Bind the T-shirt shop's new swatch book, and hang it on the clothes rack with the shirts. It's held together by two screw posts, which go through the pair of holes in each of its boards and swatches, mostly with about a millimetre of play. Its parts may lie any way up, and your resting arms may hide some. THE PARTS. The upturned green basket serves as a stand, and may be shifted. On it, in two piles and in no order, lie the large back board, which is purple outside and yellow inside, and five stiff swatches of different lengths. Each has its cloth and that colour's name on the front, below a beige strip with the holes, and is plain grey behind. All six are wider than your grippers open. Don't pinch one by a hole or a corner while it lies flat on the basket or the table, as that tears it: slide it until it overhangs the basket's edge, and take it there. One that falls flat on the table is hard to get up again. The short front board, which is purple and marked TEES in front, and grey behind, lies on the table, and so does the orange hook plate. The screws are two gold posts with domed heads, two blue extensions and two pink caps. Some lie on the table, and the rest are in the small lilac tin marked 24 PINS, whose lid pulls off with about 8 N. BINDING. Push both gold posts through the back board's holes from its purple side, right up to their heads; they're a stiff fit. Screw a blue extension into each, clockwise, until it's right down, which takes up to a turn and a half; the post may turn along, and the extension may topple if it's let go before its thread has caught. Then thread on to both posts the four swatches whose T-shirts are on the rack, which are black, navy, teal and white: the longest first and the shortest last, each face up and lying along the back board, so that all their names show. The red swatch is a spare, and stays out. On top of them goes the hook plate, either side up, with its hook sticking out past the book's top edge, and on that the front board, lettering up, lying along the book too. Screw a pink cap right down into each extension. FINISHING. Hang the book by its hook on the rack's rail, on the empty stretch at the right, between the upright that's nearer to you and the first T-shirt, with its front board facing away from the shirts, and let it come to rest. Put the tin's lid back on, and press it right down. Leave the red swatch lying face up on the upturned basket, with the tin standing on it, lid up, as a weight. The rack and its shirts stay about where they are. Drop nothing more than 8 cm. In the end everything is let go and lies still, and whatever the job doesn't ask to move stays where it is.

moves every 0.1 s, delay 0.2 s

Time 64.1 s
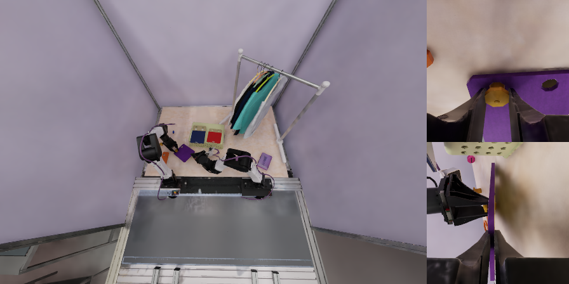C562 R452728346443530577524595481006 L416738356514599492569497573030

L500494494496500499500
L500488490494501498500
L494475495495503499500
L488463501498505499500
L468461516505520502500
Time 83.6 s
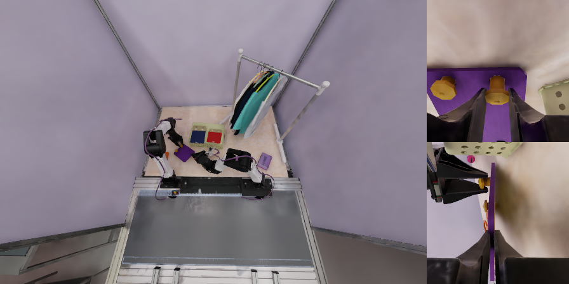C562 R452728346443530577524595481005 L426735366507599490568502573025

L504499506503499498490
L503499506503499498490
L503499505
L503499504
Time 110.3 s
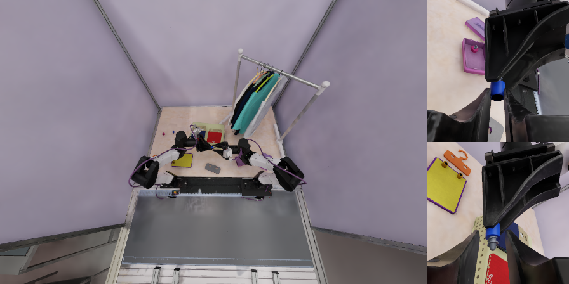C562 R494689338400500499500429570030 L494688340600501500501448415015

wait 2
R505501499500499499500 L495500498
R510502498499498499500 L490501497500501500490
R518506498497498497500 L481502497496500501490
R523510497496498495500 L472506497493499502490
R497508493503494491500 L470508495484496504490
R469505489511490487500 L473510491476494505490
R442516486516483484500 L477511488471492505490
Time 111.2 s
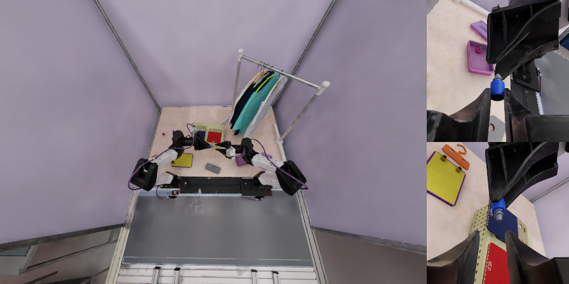C562 R499689340400502502500430571030 L489686343600500504504449414015

R430525490520482483500 L479512489469491505490
R433545494520482482500 L480514492468489505490
R437554493521481482500 L481516495468487504490
R441552493522480485500 L481516497468486504490
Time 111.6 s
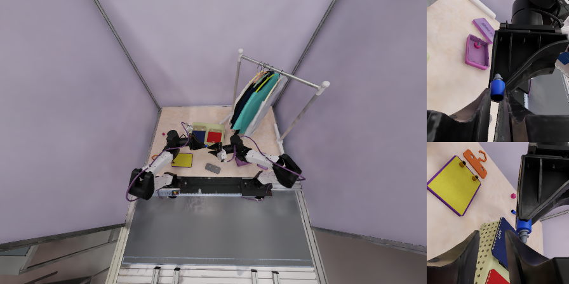C562 R483693335402516485478423560030 L482684341599504512512435425015

R441549493523478489500 L481514498469485503490
R443550494522478492500 L480515498469484503490
R445553495521478495500 L481514498470484503490
R456553495517481496486 L480515498469484503490
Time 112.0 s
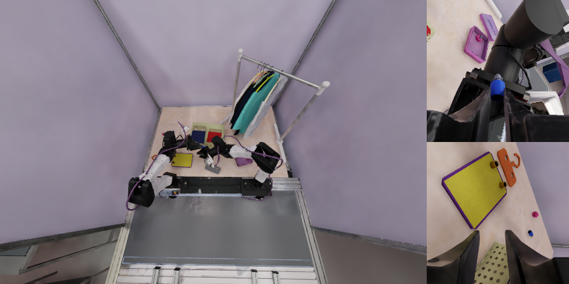C562 R464711333411536471455420540030 L477685341596512524524420445015

R466552494513484497486 L479514498468483502490
R480538494508489498474 L477514498466481502490
R487525495505493500483 L476515497465479502490
R492510496503495501491 L473516496462476502490
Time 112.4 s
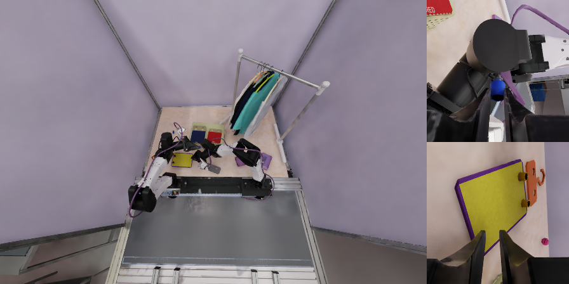C562 R452729332420546463445419520013 L470688341591523536534410472015

R491501496503497503500 L470518495459473502490
R491498497502497503500 L465521495456467502490
R491498497502497502500 L462523495453464502490
R492499496501497502500 L458525495452459502490
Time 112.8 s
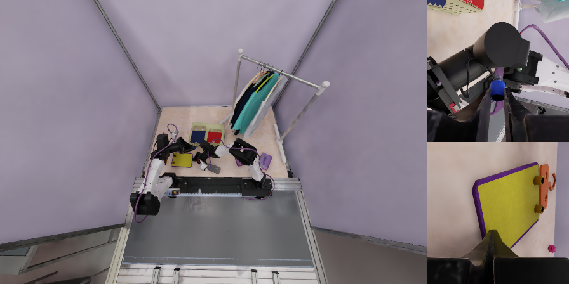C562 R452734332421548461443420516000 L462691342579538548538408510015

R492499496501497502500 L455526496451455502490
R493499496 L452530496451452502490
R495498497 L450532496451450502490
R497497499 L448535496452448504490
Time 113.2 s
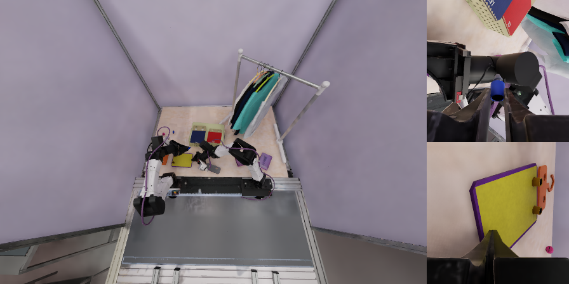C562 R451734332421548461443419515000 L449695342556562555527423558015

R498498499 L447536496454447505490
L446538497457446508490
L444540498459445510490
L448543497463450511490
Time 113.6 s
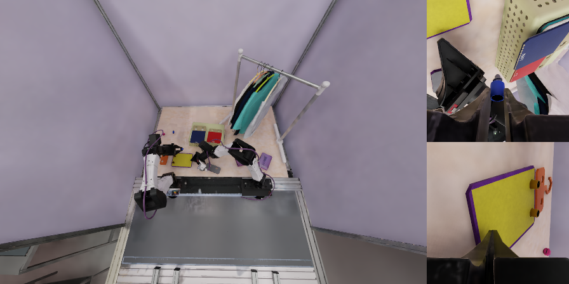C562 R450734331421548461444418514000 L435703343528586543494457590015

L452545495465454512490
L461543495473463511490
L468539497479471510490
L479530494487481507490
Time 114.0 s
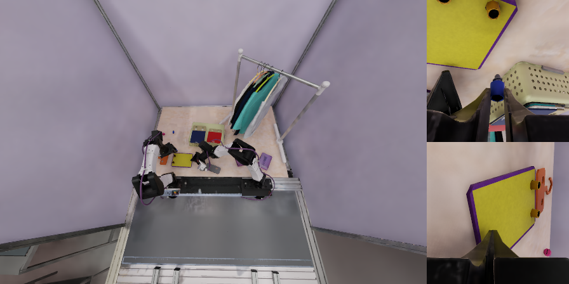C562 R450734331421547460444418514000 L422715345505599516457487589015

L487526491491488504490
L493519489493492502490
L496518486493494501490
L498515487493496500490
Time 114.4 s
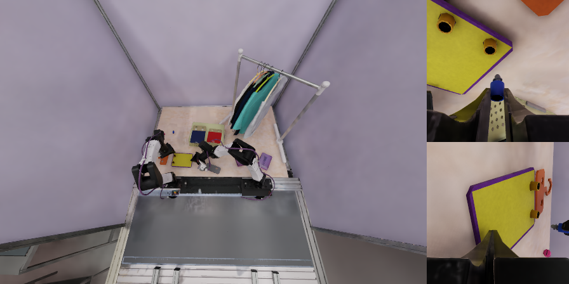C562 R450734331421547460444418514000 L416722346496600506443493582015

L498514486493497500490
L499514485492497500490
L499514485492497500490
L499512487493498500490
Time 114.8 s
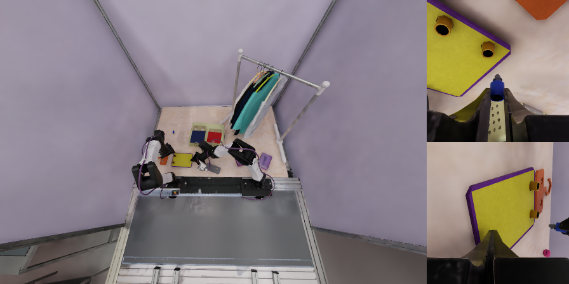C562 R449734331421547460444418514000 L416722346495600506441492580015

L499507491496498500490
L500502495
L500500497
L501500498
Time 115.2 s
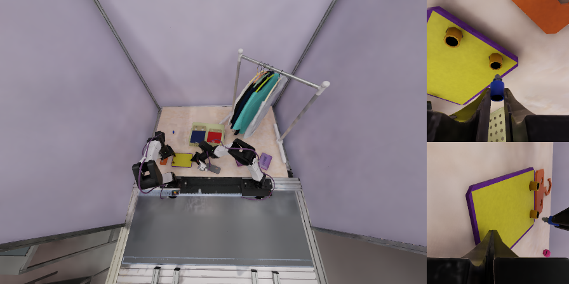C562 R449734331421547460444418514000 L415726344495600502439496579015

L501500498
L501499498
L501499498
hold
hold
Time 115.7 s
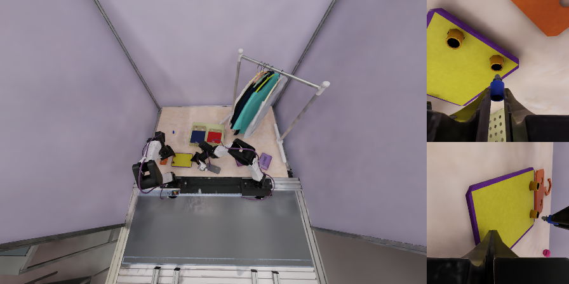C562 R449734331421547460444418514000 L415726343495600501439496579015

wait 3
R498502501 L499501500
R496504501501500501500 L498502499500501501490
R495508502 L498503498499501502490
R495509501 L497503498
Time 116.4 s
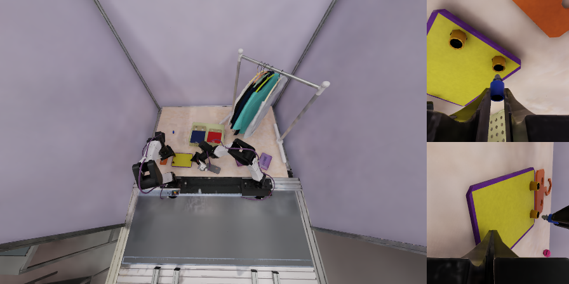C562 R449734331421547460444418514000 L415726343495600500439497579015

R496506502 L497502499
R498504502 L498502500
R500506502 L498501501
R501506502 L499501501
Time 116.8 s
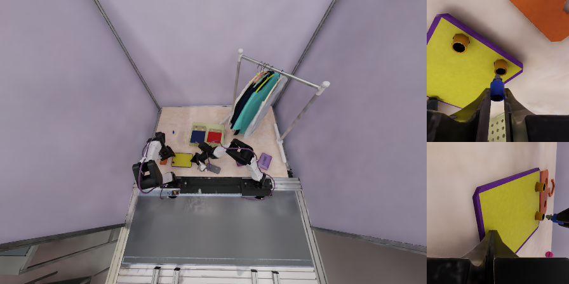C562 R448737331421547460445418513000 L415727342494600499439497579015

R503509501499501498500 L499501501
R505512501499501497500
R505512501499501497500 L499500502
R506512501499501497500 L499500502
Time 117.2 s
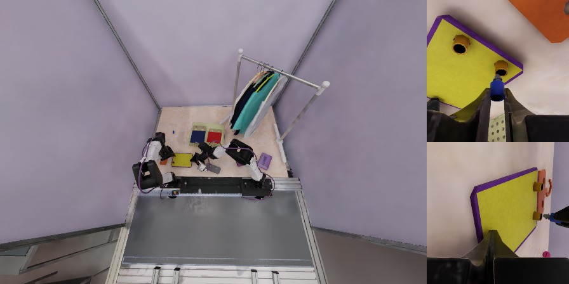C562 R448737331420545460446417512000 L415727341494600498439497579015

R506512501498501496500 L499500502
R507512500498501496500 L499500502
R507512501498501496500
R507512500498501496500
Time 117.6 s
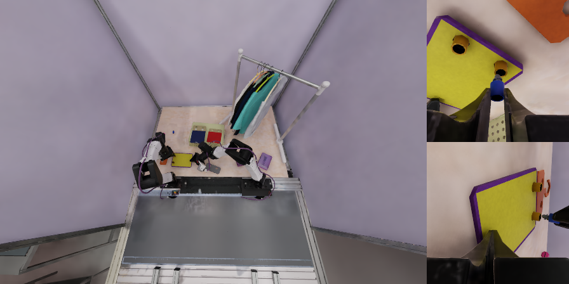C562 R447737331420545460447416512000 L415727342493600499439497579015

R507512500498501496500
R507511500498502496500
R507511500498502496500
R507511500498502495500
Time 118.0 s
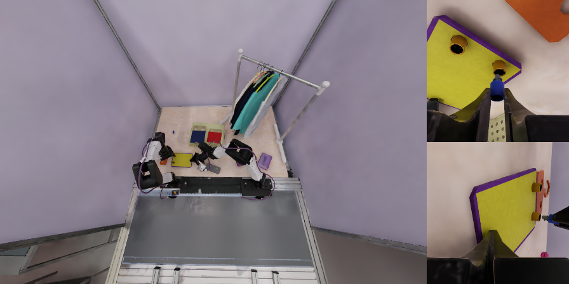C562 R447737331420544460447416512000 L414727342493600499439496579015

R507511500498502496500
R506511500498502496500
R506511499498501496500
R506510499498501496500
R506510499498501495500
R505509499499501496500
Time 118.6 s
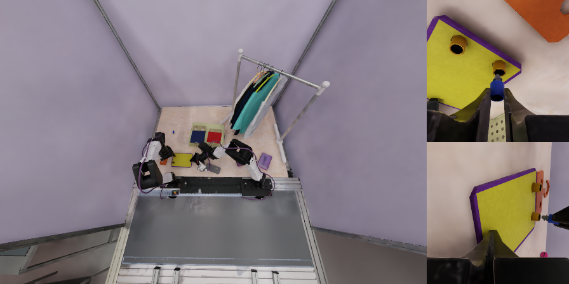C562 R447737331420544460448415511000 L414727342493600499439496579015

R505509499499501496500
R505509498498501496500
R505508498498501496500
R504508498498501496500
R504508498498501497500
R504508498498501497500
R504507498498501497500
R504507498498501496500
R504507499498501496500
R505508499498501496500
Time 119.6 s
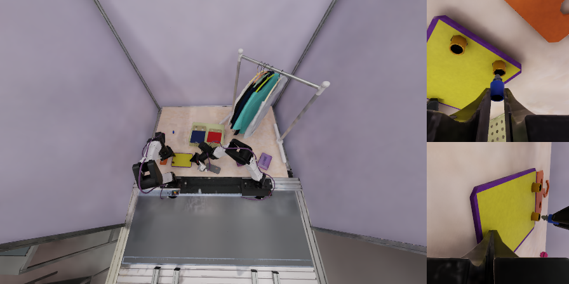C562 R447737331420544460448415511000 L414727342493600499439496579015

R505508499498501496500
R504507499498501496500
R504508498498501496500 L500500500
R504508498498501496500 L499501501
R504508499498501496500 L499502501
R505507499498501496500 L499503501
R505507499498501496500 L499503501
R504507499498501496500 L499504500
R504508498498501496500 L500505500
R504507498498501496500 L500505501
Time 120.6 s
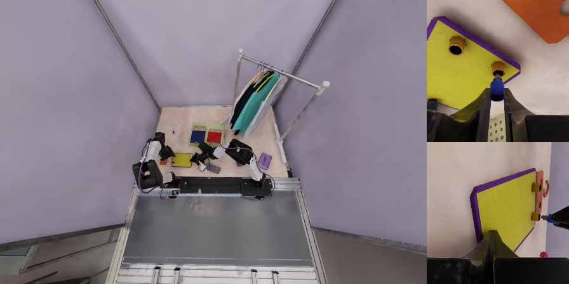C562 R447737331420544460448415511000 L414727342493600500439496579015

R504508499498501496500 L500505501
R505507499498501496500 L500505502
R505507499498501496500 L500506501
R504507499498501496500 L500506502
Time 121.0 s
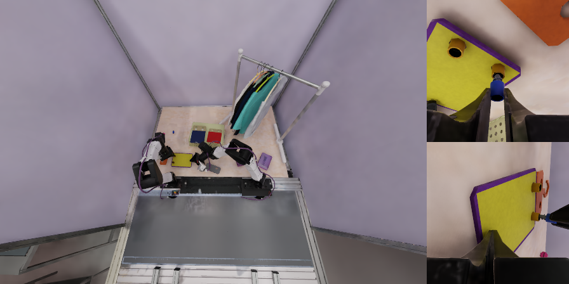C562 R447737331420544460448415511000 L414728342493600499439496579015

R504508498498501496500 L500506502500503500490
R504508498498501496500 L499506502500507500490
R504507499498501496500 L499505503499527501490
R505507499498501496500 L498504503497546501490
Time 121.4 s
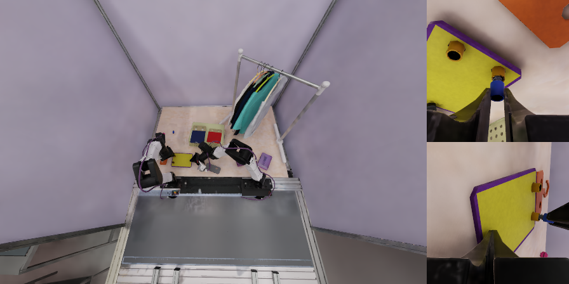C562 R447737331420544460448415511000 L414729342493600499440497580015

R505507499498501496500 L497503504496564501490
R504507499498501496500 L497502506495574502490
R504508499498501496500 L497502506495581502490
R504508499498501496500 L498501506495584502490
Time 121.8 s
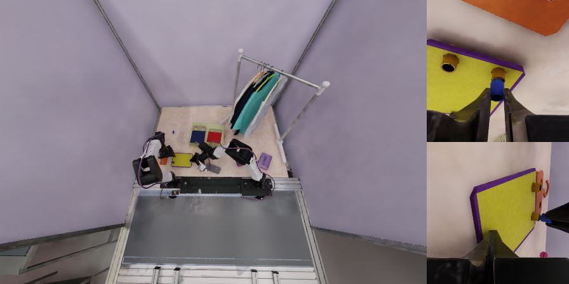C562 R447737331420544460448415511000 L414730343494600500474499597015

R504508498498501496500 L499501506495587502490
R504507498498501496500 L499501506495588502490
R504507499498501496500 L500501506495589502490
R505507499498501496500 L501501506495589502490
